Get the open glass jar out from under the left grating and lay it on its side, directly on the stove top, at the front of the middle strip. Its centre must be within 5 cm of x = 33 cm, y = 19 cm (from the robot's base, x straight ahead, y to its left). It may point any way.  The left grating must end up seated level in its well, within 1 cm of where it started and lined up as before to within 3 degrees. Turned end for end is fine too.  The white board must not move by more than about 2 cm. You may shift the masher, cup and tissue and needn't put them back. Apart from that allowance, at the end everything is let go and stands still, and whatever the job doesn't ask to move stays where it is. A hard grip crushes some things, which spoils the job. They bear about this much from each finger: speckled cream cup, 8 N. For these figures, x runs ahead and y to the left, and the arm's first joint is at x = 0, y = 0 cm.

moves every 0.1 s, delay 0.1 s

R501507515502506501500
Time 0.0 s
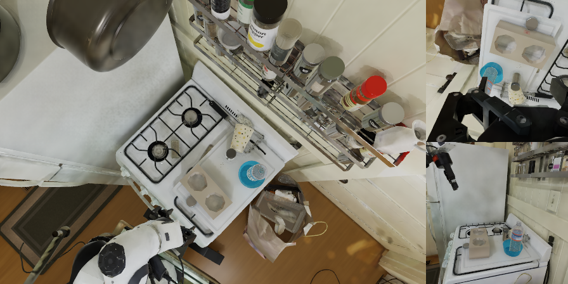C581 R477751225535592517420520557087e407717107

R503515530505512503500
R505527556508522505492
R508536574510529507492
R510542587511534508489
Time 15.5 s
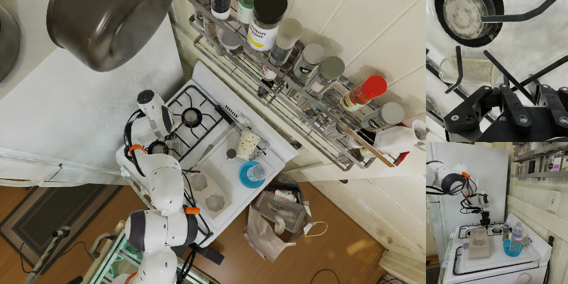C581 R455848314519596479500521598031e462735220

hold
hold
hold
hold
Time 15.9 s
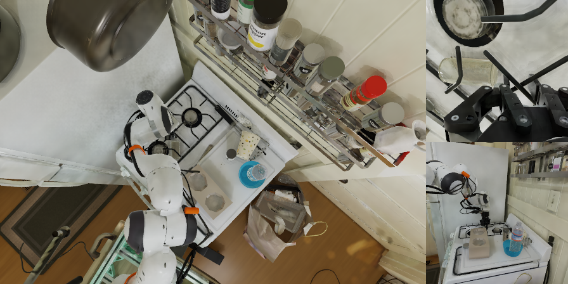C581 R455848314520596480500521598031e461734220

R501496500
R501491499
R501486499
R501482499
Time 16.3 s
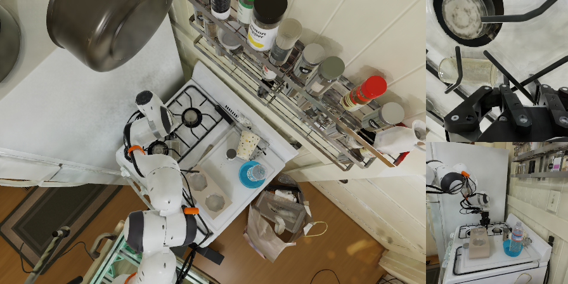C581 R455848314521596480500520598031e461734220

R501479500498500502490
R501475500497500503490
R501471500495500505490
R501467500494500506490
R501468500493500506490
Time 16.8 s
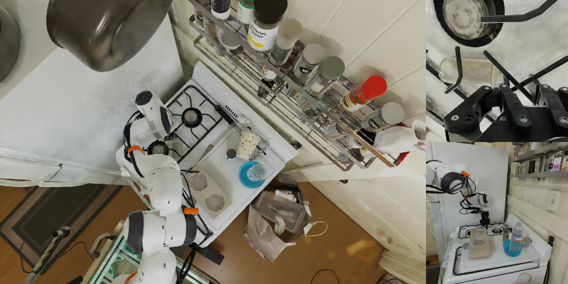C581 R455848314520596480499521598031e461734220

R501470501494501506490
R500473501494501506490
R499475502494501507490
R498476502494501507490
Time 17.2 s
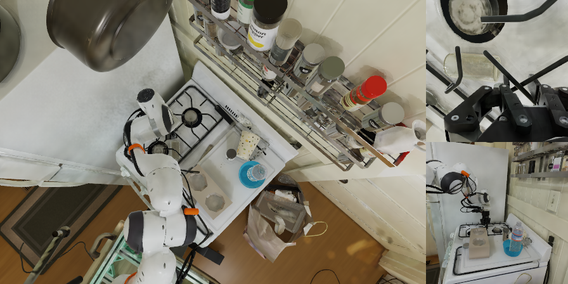C581 R456846314519596478499523597031e461734220

R498477503494501507490
R497478502494501507490
R497479502494501507490
R488479493494501507490
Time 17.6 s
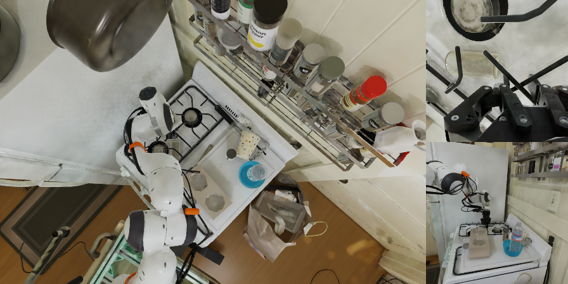C581 R456845314517596476499525597031e461735220

R481482485495500506490
R475485478496500504490
R474487471497500502490
R472482469499500501490
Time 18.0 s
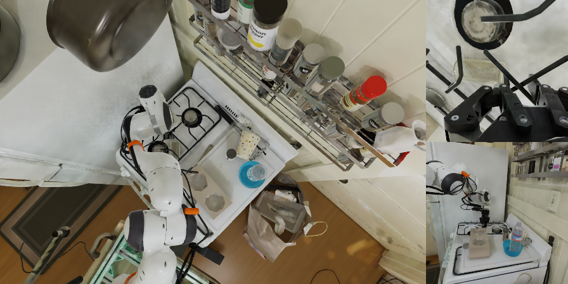C581 R451844312513595472498528596031e461734220

R471476469502500500490
R478463479510500503490
R486451488517500505490
R495446495522500509490
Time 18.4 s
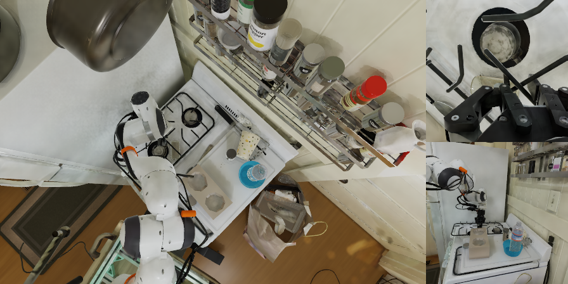C581 R443843306510596474498526596030e460728216

R506445492522501511490
R513450489521502512490
R515455488521502513490
R511459491521502513490
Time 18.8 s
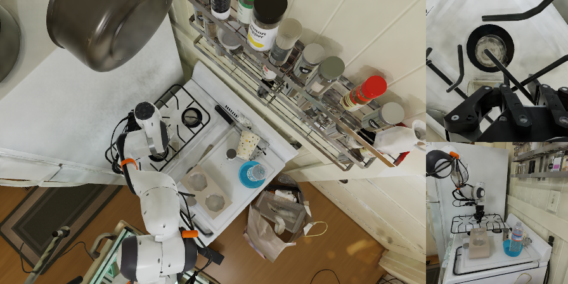C581 R440831308495600495496504600030e463716203

R507461495521502513490
R503462500520502513490
R501463504520503514490
R499464510521503514490
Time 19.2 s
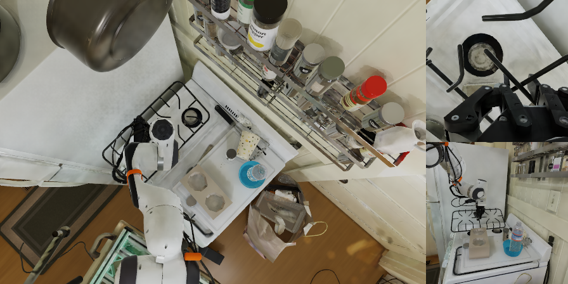C581 R441823307477596514498485599030e465709191

R497465514521503515490
R495468519521503515490
R492470523520503516490
R486474530521502519490
